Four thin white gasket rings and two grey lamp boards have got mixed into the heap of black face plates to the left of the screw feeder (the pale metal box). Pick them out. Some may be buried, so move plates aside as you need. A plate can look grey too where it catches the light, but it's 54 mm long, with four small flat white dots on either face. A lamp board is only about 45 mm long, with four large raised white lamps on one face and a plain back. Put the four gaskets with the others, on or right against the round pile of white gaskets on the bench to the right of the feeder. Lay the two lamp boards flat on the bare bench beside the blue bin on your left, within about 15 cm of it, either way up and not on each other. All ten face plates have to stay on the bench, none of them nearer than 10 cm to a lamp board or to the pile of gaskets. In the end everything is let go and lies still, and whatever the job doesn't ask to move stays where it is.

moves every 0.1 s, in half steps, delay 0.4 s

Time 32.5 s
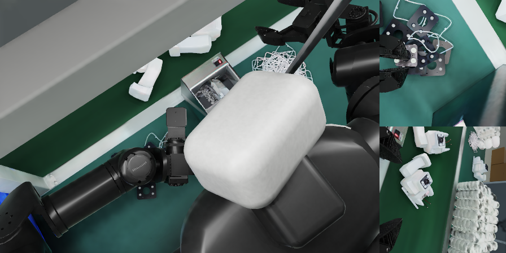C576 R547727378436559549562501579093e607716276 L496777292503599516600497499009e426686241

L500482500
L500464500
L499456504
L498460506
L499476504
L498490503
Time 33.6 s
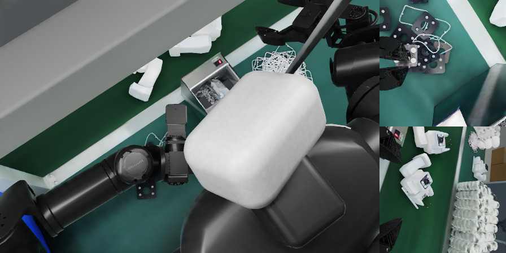C576 R547727378436559549562501579093e607716276 L496769292503599516600497499007e425684241

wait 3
L481502489499494502493
L464504478497490501493
L449508465496486499493
L442510460496484499493
L442510460496484499493
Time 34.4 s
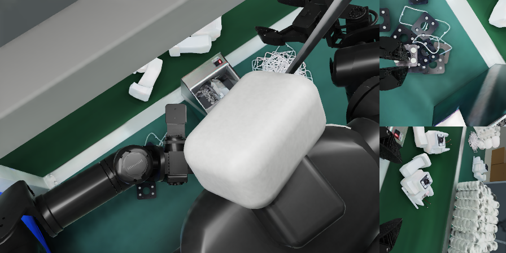C576 R547727378436559549562501579093e607716276 L495769292503599516600497500007e424683239

L445508460496484499493
L442508460496482499493
L439508458496482499493
L462506474497490501493
L463506472497490501493
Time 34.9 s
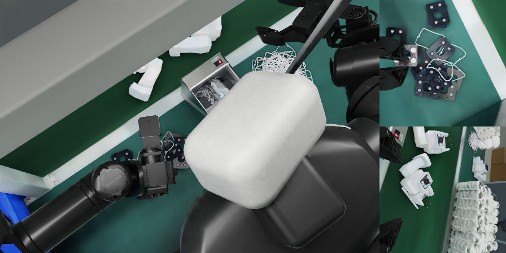C576 R547727378436559549562501579093e607716276 L482771283501599513599497513007e420679227

L453508466496486499493
L437510457494482501493
L462506474496490499493e503490461
L459508472496490499493e503490461
L448508467497484498493
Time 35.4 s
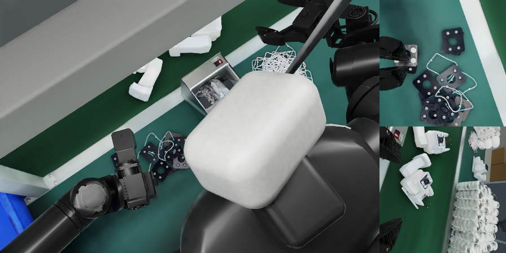C576 R547727378436559549562501579093e607716276 L470772275501600510597497525007e417673214

L433510456494482501493
L459506472496490502493
L460508473497488501493
L452510464497484498493
L434510455494482501493
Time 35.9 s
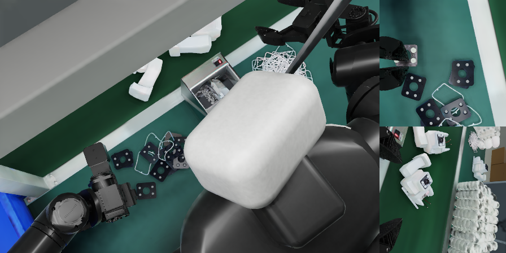C576 R547727378436559549562501579093e607716276 L458774267501600506593497537007e417668203

L459506472494490501493
L460506473496490499493
L449508468496486499493
L442508465496484502493
L461518476497490501493
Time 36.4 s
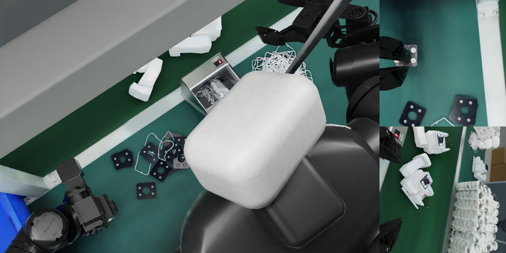C576 R547727378436559549562501579093e607716276 L446775258500600503588499548007e418662195

L474528482497494501493
L487526487
L498518492
L502510497500500500514
L502506497500500500508
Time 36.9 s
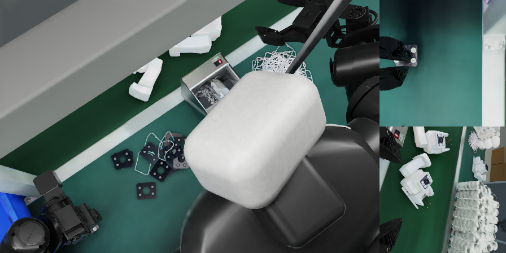C576 R547727378436559549562501579093e607716276 L435778252500600500583500556007e419659192

L502504497499500497505
L502502497
hold
hold
L503480499
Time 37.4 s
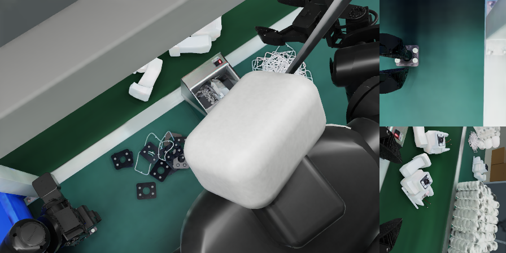C576 R547727378436559549562501579093e607716276 L434781251500600500582500557014e419660192

L503460499
L521440519
L540430534
L553430546
L552434545
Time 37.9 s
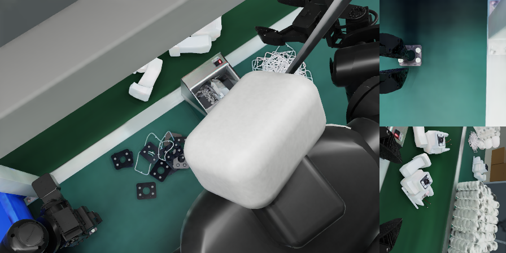C576 R547727378436559549562501579093e607716276 L435779250501600499582500557015e419659192

L541452535
L528466526
L513484513
L504494508
hold
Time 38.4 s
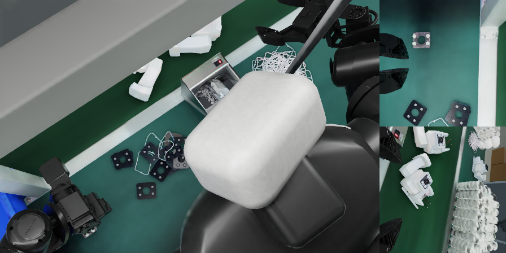C576 R547727378436559549562501579093e607716276 L445763258500600499582500557015e419657191

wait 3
Re502500501
R496500499500498500500e508498503
R491500499501496498500e517494507
R488500499503492499500e525492510
R482500495502490501500e529488510
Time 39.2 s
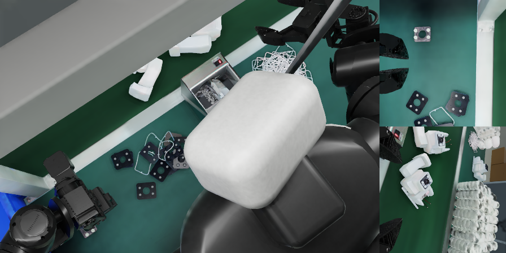C576 R547727378436559549562502579093e607716276 L448760260501600500582500557015e418657193

R483502496501490498500e536486515
R478500493501488498500e541482518
R474498489502488501500e545478519
R474500485501488503500e548474518
R475500480497488501500e547472523
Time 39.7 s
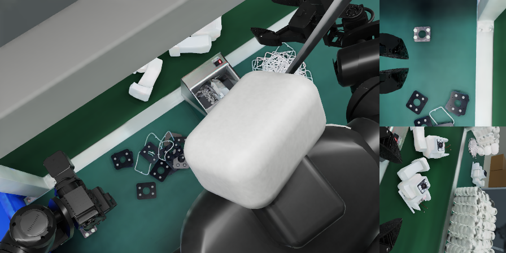C576 R543727377433558546557501582093e613714278 L448760260501600500582500557015e418657193

R475500476497488501500e547470527
R473498472496488502500e547466527
R475502469492490502500e546464529
R478498468492492502500e542464531
R479498466492492502500e538462529
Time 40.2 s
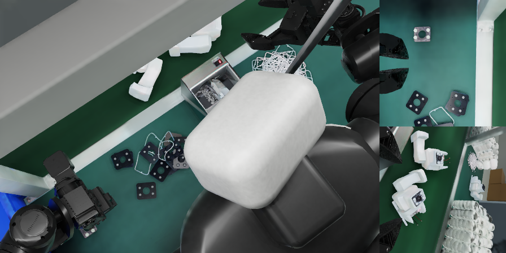C576 R536726374428557539548502588093e623709283 L448760260501600500582500557015e418657193

R483500464490494500500e536462529
R487500467488494499500e533462530
R488498468488496499500e528464529
R491498470488498499500e525466524
R493500471488498499500e520470521
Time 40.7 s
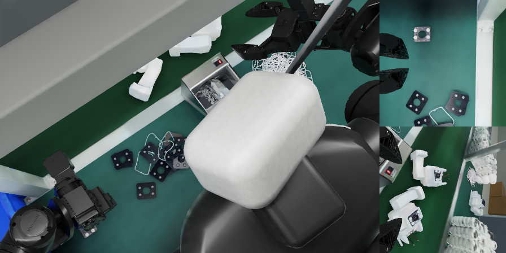C576 R528725365423557528540509591093e634700291 L448760260501600500582500557015e418657193

R497500479491498499500e516474519
R498500482493498500500e513478516
R499500487494500498500e509484511
R500502493e504492508
Re502496504
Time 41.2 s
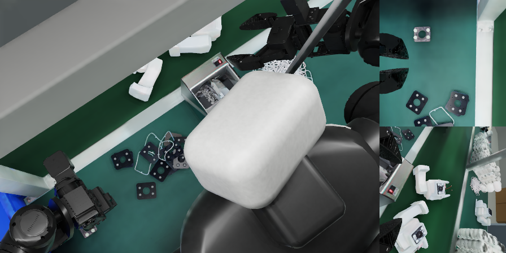C576 R525724355422559518537520591093e641691298 L448760260501600500582500557015e418657193

hold
hold
hold
hold
R487506487495498487460
